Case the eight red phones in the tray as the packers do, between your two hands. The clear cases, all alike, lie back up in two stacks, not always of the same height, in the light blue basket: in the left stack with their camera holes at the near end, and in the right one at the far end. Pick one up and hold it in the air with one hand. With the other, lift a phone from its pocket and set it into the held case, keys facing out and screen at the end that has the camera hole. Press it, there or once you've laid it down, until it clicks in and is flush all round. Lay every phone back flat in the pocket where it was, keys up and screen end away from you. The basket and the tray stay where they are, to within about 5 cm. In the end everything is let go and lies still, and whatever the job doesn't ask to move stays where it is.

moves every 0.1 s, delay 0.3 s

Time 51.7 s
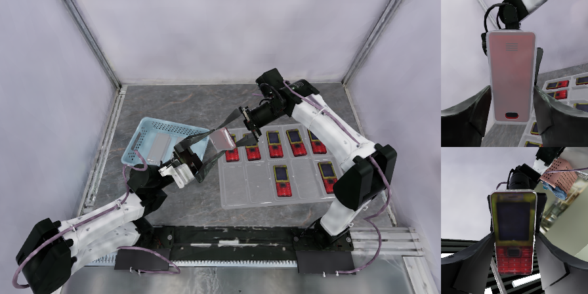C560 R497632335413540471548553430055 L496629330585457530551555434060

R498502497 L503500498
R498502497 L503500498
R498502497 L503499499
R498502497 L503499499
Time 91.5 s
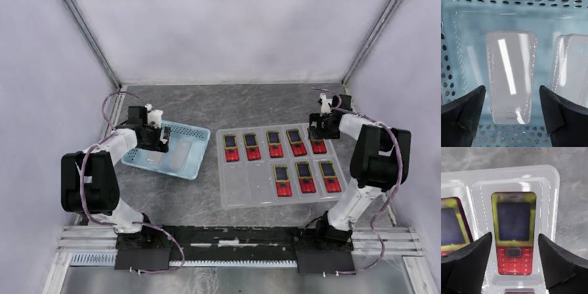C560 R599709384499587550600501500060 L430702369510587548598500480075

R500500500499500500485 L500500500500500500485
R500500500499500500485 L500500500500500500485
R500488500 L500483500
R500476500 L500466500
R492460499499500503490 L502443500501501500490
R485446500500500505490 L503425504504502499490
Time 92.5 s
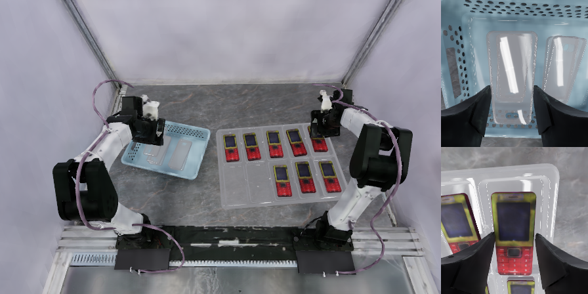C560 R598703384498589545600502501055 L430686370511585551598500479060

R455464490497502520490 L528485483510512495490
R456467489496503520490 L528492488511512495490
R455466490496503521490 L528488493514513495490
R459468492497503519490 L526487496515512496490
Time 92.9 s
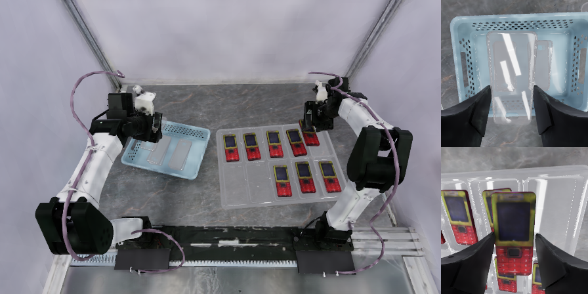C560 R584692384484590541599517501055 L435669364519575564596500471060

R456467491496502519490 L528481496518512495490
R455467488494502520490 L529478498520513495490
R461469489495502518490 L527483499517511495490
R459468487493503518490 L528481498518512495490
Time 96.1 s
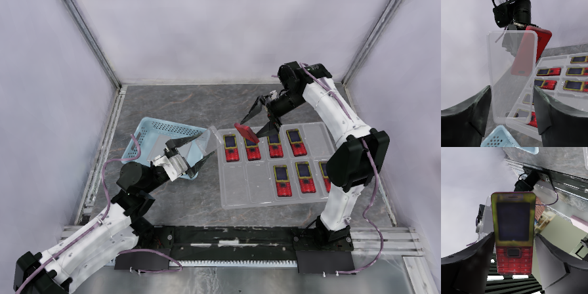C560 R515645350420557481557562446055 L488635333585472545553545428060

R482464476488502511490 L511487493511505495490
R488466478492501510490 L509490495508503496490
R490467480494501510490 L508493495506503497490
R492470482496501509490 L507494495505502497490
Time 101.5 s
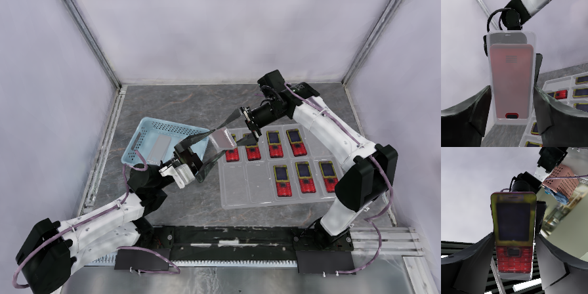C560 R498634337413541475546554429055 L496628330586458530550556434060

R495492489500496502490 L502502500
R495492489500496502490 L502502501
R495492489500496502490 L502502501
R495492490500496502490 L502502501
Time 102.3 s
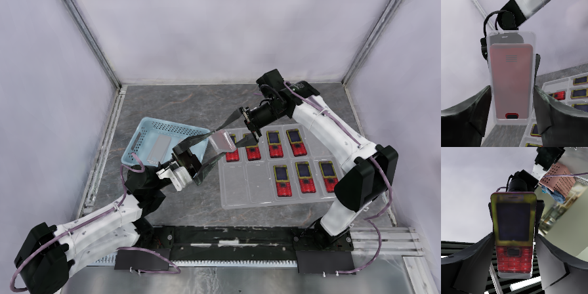C560 R497633335413542473548555431055 L496627328586457527549557434060

R498497495 L502503503
R498497495 L502503503
R498497495 L502503502
R498497495 L502503502
R498497495 L502503502
R498497495 L502503502
R498497495 L502503502
R498497495 L502503502
R498497495 L502503503
R501497497 L501503502
R504497499 L500503501
R506497501 L500503501
R507497503 L499504501
R508496504 L499504502
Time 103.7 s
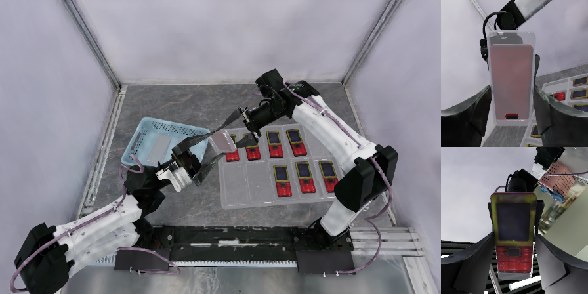C560 R497633335414542472548555432055 L496627327586457526548557434060

R509496506 L499503502
R510495507498500502490 L499503503
R511494508498501503490 L499502503
R511494508498501503490 L499502503
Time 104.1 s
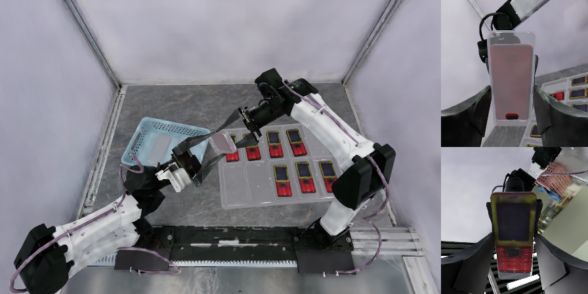C560 R497633335414543471550555434055 L496627327587457525547557433060

R510493508498502503490 L498501502
R509494508498503503490 L499502503
R508494509499503503490 L499502503
R508494509499503503490 L499503503
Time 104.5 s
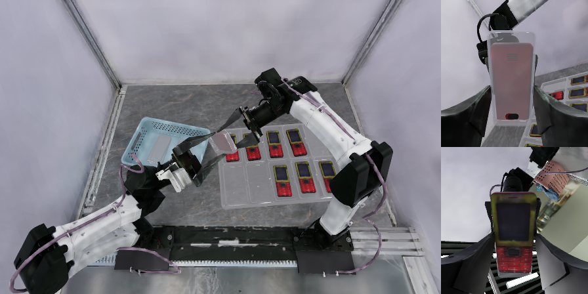C560 R498633334415543469552554434055 L496627327587458525547557433060

R508494509499503503490 L499502502
R507494507499503503490 L499502502
R505496505 L499502503
R502498503
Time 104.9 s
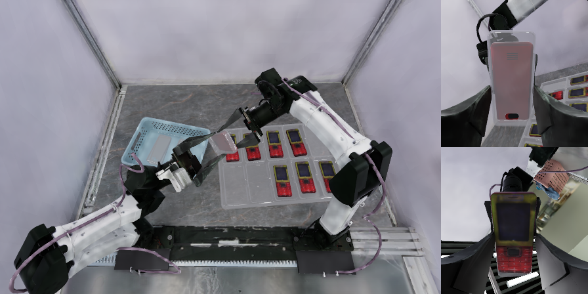C560 R499633335415542468552554434055 L496627327587458525547557433060

R500502501 L500497497
R500502501 L500497496
R500502501 L500497496
R500502501 L500497496
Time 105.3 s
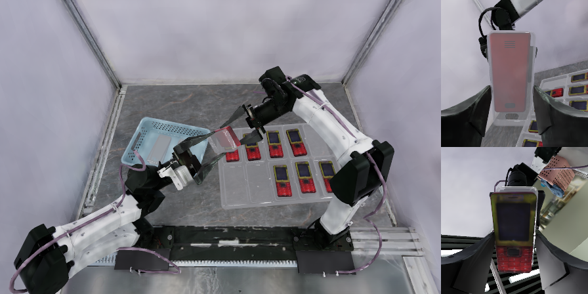C560 R500631336413539469549555432055 L496629328587460529548556432060

R500502500 L501498497
R501502500 L501498497
R501502500 L500497497
R501502500 L500496496
R501502501 L500497497
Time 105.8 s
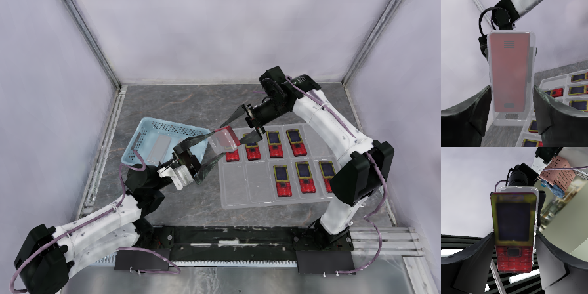C560 R500631337413539470548555432055 L496629329587460529548556432060

R500503501
R500503501
R500503501
R500505500502499498490
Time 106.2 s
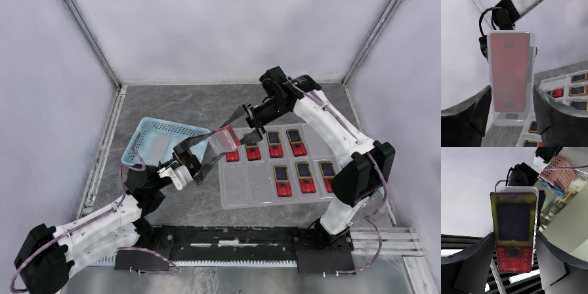C560 R500631336413539470548555432055 L496629328587459528548556432060

R499506499502499498490
R498506497502498499490
R497505495501497499490
R493504493499497503490
R489505491497497506490
R486504489496497507490 L503501503
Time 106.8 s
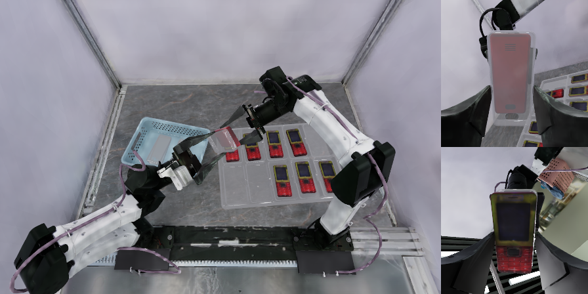C560 R500632336413540470548555432055 L496628328587459528548556433060

R483500489497497506490 L507500506
R479500489500497504490 L510499508
R478503489 L510497510
R480504489 L509497508
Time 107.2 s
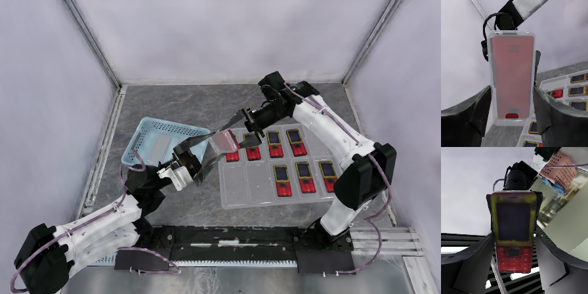C560 R499632334412535468547555431055 L496629328587459527547556432060

R481504489501496500490 L508497506
R481505489502496499490 L507498506
R483506490502495499490 L505499504
R486506492502495499490 L503499503
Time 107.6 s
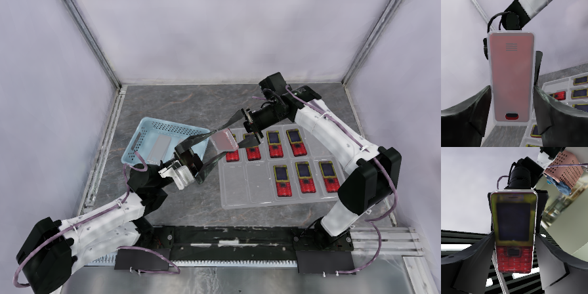C560 R498631334410533471544555429055 L497628329586457526549557434060

R488506494502495499490 L502500501
R490506495502495499490 L500500500
R492506497502495499490 L499502500497499502490
R493505498501495499490 L498502500497499502490
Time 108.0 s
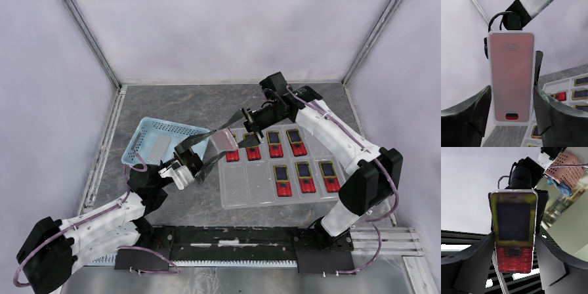C560 R498631334410534471544555429055 L497628329586457526549557434060

R493505498501495500490 L499502501497499501490
R494505499500496500490 L500502502
R494505499500496501490 L500502502
R494505500500496501490 L500501502
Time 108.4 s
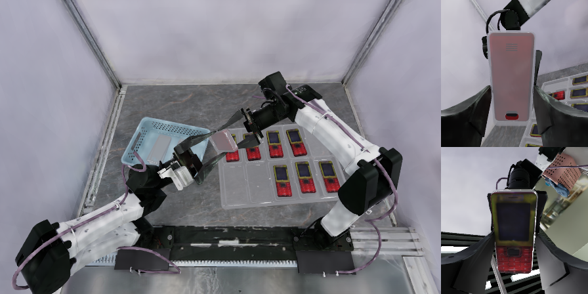C560 R498631334411536471545556430055 L497628328587458526548557433060

R494505500500496501490 L500501502
R494505500500497501490 L500501503
R494504500500497501490 L500501503
R495504499
R496503499
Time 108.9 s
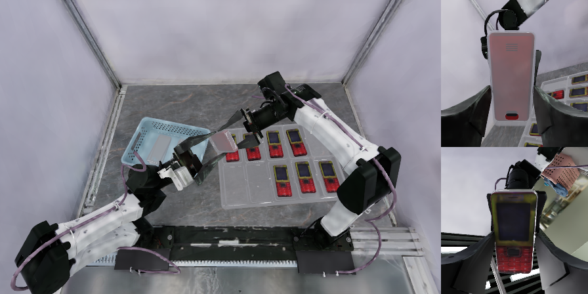C560 R498632334411536470546555431055 L497628328587458527548557433060

R496503499
R496503498
R496503499
R496503499
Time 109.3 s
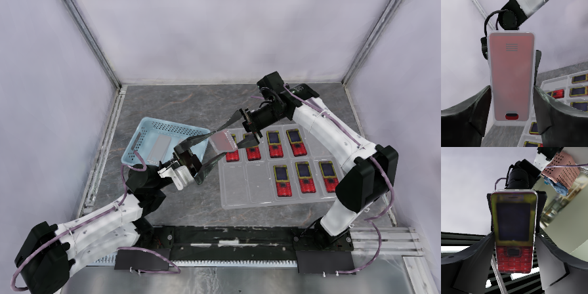C560 R498632334412535469546555430055 L497629329587459528548556433060

R496503499
R496503499
R496502498
R496502498
R496502498
R493503496500497502490 L503499502
R490503494498495504490 L505499504
R485503491498495504490 L509499506
R481503488499495504490 L511496508
R481503487499496503490 L511496507
R482503487501496502490 L511497506
R483503486501497500490 L510497504
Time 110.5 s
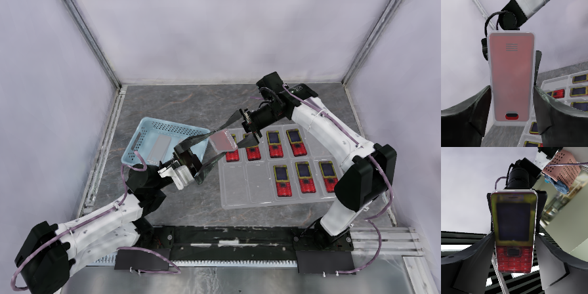C560 R498632334411533468546555430055 L497629329586458528549556433060

R487503487502497499490 L508497500
R490504488502497498490 L506498498
R492504489502497498490 L504498496500503502490
R495503490502497498490 L503498495500503502490
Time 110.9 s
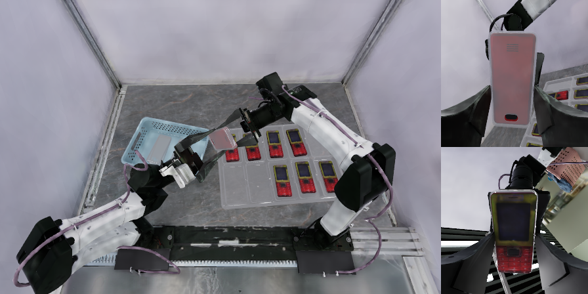C560 R497632335410531468544555429055 L497628331585457530551556434060

R497503492502497498490 L501498494500503502490
R500503495502497498490 L500500494499502502490
R499503496502498498490 L501501495
R500504497502499498490 L502502497
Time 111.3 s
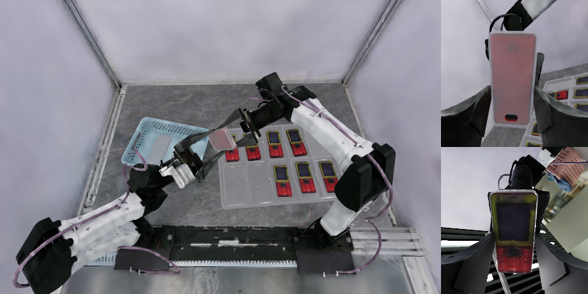C560 R497632335410531468544556430055 L496628330585457530551556434060

R501504497 L502501498
R500504498 L502501498
R501503498 L502501498
R501504498 L502501498
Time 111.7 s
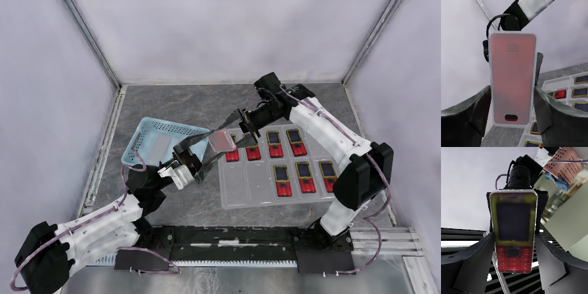C560 R497632334411531466546555431055 L496628329586458530550555434060

R500503498 L502501499
R500503499 L502501499
R500503499 L502500499
R500503499
R500503499
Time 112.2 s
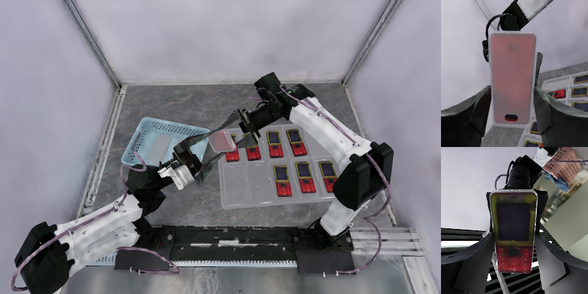C560 R497632334411531466546556431055 L496628329586458530550556433060

R500502499
R500502499
hold
hold
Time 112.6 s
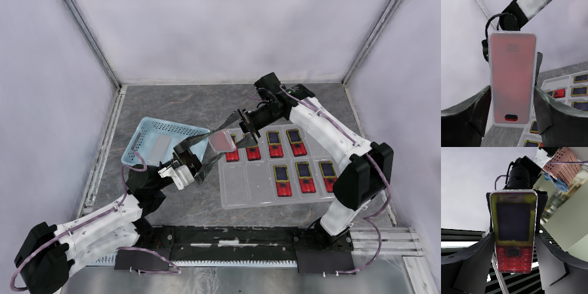C560 R497632334411532466546556431055 L496629329586459530550556433060

L501498500
L501498500
L501498500
L500497499
L500497499
L500497499
L501498500
L501498499501501499521
L501497499501501499521
L500496499501501499518
R503496503497501501490 L499494499
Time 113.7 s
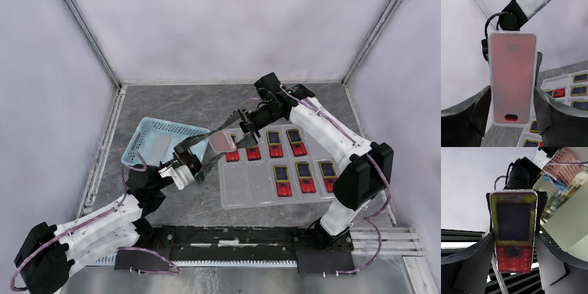C560 R497633334412533466547556431055 L496629329586459530549556433061

R505494506496502501490 L498492498503500498500
R504494505496502501490 L497493499503500498500
R504494504497501501490 L497493499503500498500
R512495510 L488496494501498499500
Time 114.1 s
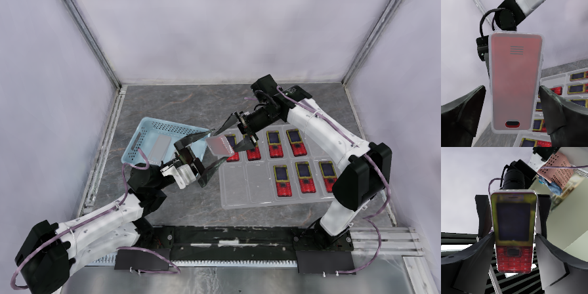C560 R495634332413535465549557434055 L497630329587461529548555431080

R520496515499500501490 L479499489499498500500
R526505522505500499490 L474507494493494502500
R529517525509500497490 L476523504486492505500
R526523520510499496490 L487542515479492509500
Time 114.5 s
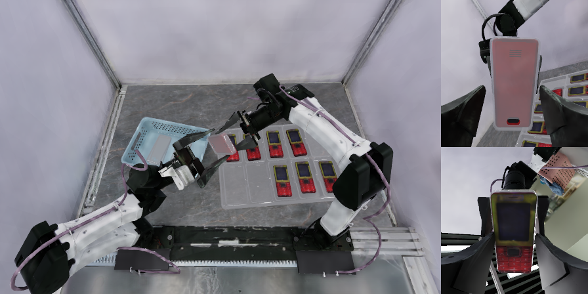C560 R498634334412535467548556433055 L496628328587458528548556433080

R524529520514499494490 L492555526473489512500
R524532522518499492490 L490557530472487512500
R521530521518499492490 L489549527475487511500
R522533524519500491490 L486545527475486510500
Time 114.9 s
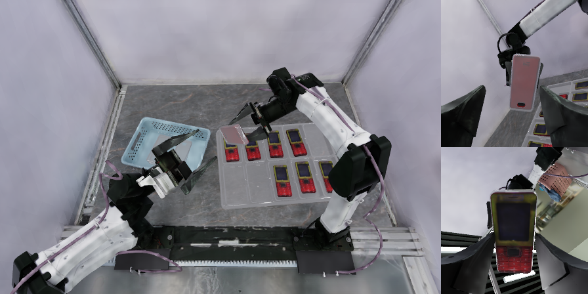C560 R506636342412538473546561435055 L488622323584455531553554434080

R522536526520500490490 L486542527475486509500
R518533523518500491490 L486533523479487507500
R520538525519500490490 L485531523479486507500
R522542526519501489490 L483532522479486507500
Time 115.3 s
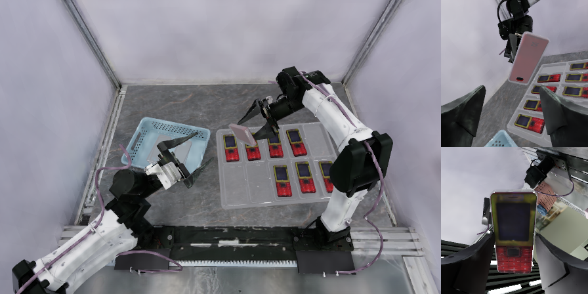C560 R513643348414547481549568445055 L486633329584470546555544429080

R520538524517500490490 L484528520481487506500
R524536526518501488490 L483529521480486507500
R526534527520500488490 L484531520479487507500
R525534524518500488490 L485530519481488507500
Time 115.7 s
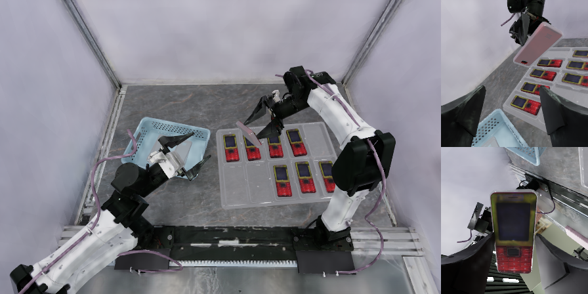C560 R519651354417555490553572455055 L482638334579483558560535428080

R530535525518499486490 L484532519480487507500
R532534526519499485490 L483532518480487507500
R531531525518499486490 L484529517481488506500
R534533525517499485490 L483528517481487506500
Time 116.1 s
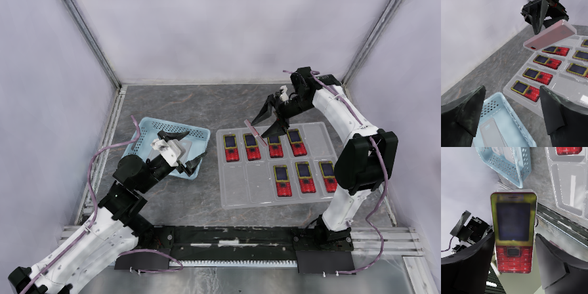C560 R527659361422563500559573465055 L479643339573497568566526430080

R536533524517499484490 L482529517481487506500
R535531524517499484490 L483527515482488506500
R538532523516499482490 L482526515482487506500
R541530524516499482490 L482526514482488506500
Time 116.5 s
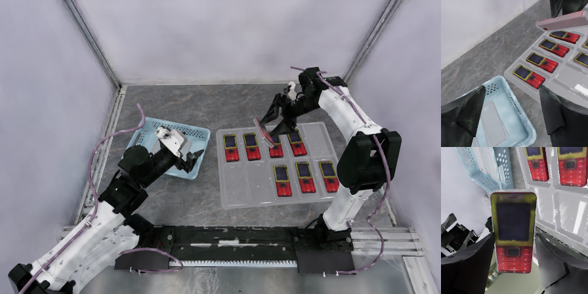C560 R536666367429570511566571475055 L475649344566512574572518433080

R540527523516498482490 L483525514483488506500
R543527523515498481490 L482525514482488506500
R545526522515498480490 L482526513482488506500
R545525521514498480490 L481525512482488506500
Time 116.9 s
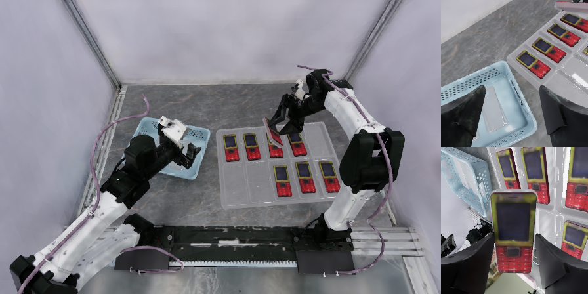C560 R546673372439577520575564483055 L472655348557527577578511438080

R548526520513499479490 L481523511483488506500
R549524519513499479490 L481524511483488506500
R549522519512498478490 L481524510483488506500
R551520516511498478490 L481525510483488506500
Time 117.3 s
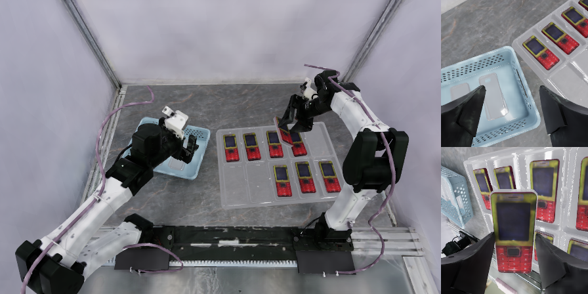C560 R558679377450582528583554490055 L468661353548543577583506445080

R553518515510498477490 L481524510482488506500
R555519512509499476490 L481523510482488507500
R556520511508499476490 L480524509482488507500
R555520511508499476490 L479524508482488507500
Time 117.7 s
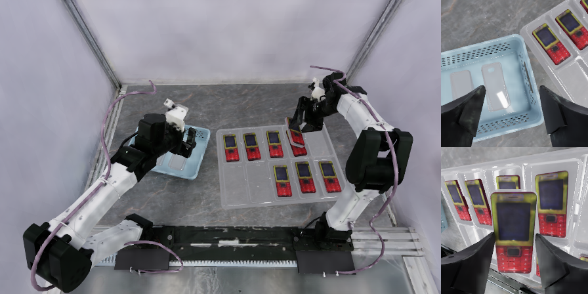C560 R571685380463586535591541495055 L465666357538556573588502453080

R555519512508499476490 L479525506482488507500
R551522512508499477490 L479524506482488507500
R546524512507499479490 L480523505483489506500
R540524512507499482490 L481521503484490506500
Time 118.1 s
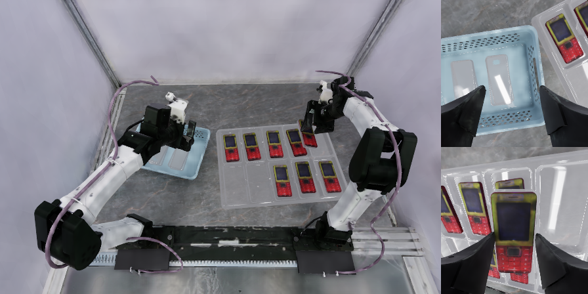C560 R585691381478589539597526497055 L461671362528568567592499462080

R529524512506499486490 L483519501486491505500
R521524512505499489490 L485517499488493505500
R514523511503499491490 L486515498489494505500
R512522509502500493490 L486513497490494505500
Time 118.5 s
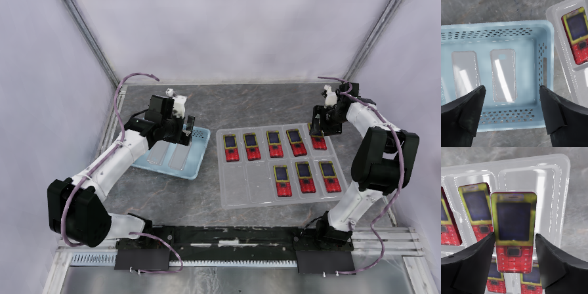C560 R595697381490590543599512498055 L458675366520578559595498470080

R511517508502501494490 L488511497492495504500
R510516507502501494490 L488510496493496504500
R509515507502501494490 L488510496493496504500
R509517506501501494490 L488510498493496504500
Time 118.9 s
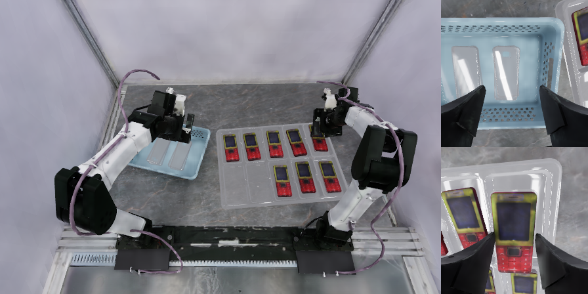C560 R598702382492589544600509500055 L457678367516583554597498475080

R509516505501501494490 L489510498493496504500
R509515505500501495490 L490509496494497503500
R509513505501501495490 L490508495495497503500
R509511506501501495490 L491507494496498503500
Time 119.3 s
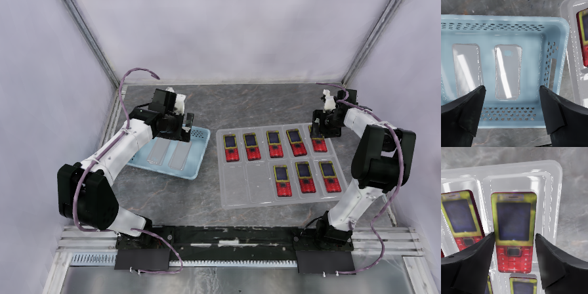C560 R598704383493589545600508500055 L456679368514584552597498477080

R508510505501500495490 L491507495496498503500
R507510505500500495490 L491506495496498503500
R507510504500501495490 L492506495496498503500
R507510504500501495490 L495505496497499502500
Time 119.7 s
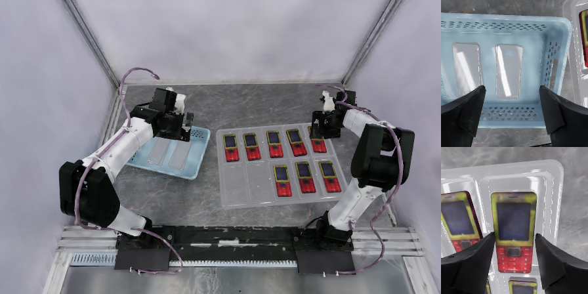C560 R598705383493589545600508500055 L456679368513585550598498478080

R508509504501501495490 L498503498
R508508503500501495514
R506506502500501496509
R503502502500500498507
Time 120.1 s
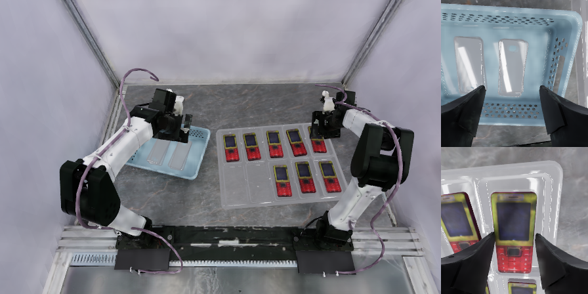C560 R599706383494589546600507499055 L454681366511587548598499480080

R503502501
hold
hold
hold
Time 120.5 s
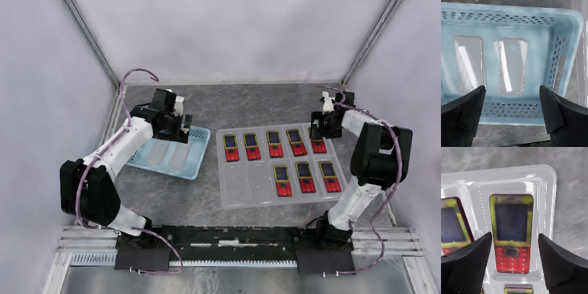C560 R600708384497589546600504499064 L454681366510587547598499480080

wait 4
R499489499
R499479499
R485473498500498499500
R472468499503496499500
R469470499504496499500
R460472499505494499500
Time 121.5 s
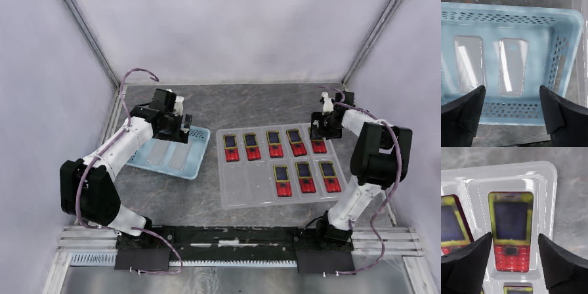C560 R600707383497590544600504499064 L453681366510587547598499480080

R458480497505496499500
R461488494503497499500
R459496493503497499500
R461499497505497499500
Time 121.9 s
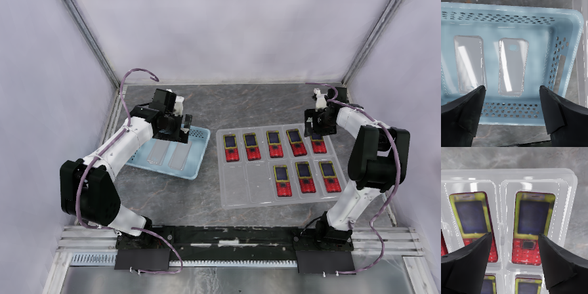C560 R591702384495589546600502507064 L453681366510587547598499480080

R473505500506500500500 L500512501501502500500
R483509503506501500500 L500525501500505500500
R494506506507503501500 L500540500500507500500
R498504508506504501500 L500549496498508501500
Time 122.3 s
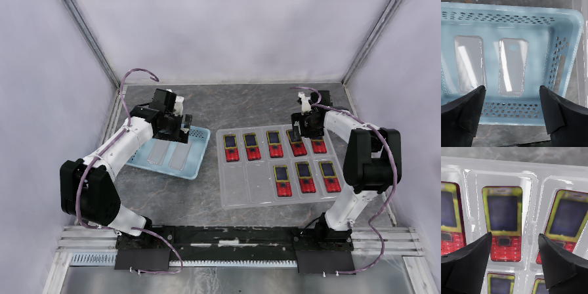C560 R579705381493590543599501514064 L453681366510587548598499480080

R497503507505503501500 L502547496499508500500
R497502505504503501500 L504530499500507499500
R497503503503502501500 L505522501502506498500
R497504501 L504519501502505498500
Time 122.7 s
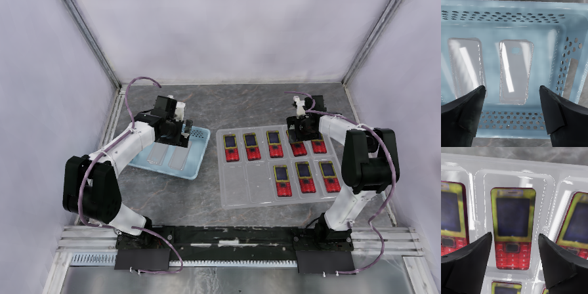C560 R577708381493589546599500515064 L452691367510588547597501477080

R497503501 L503523497500504499500
R497502501 L502524494499504499500
R497503500 L502521494498504499500
R497503499 L502516494499503499500
